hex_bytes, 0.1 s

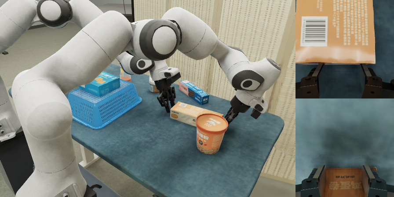R 333 594 830, -34 92 19, -53 -2 -85, 42. L 110 588 958, 31 92 -23, -53 -3 -85, 42. Camera 626, 0 49 87, 100 1 0

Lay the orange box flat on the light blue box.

7C18057E87F77E08057FB83C8167D680480F7FE810
